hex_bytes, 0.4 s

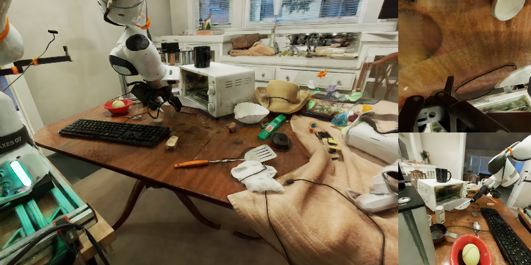R -130 301 879, 16 80 58, -67 -34 66, 89. Camera 378, -2 45 89, 100 4 0

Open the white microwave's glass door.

9067A08C48078067FB005
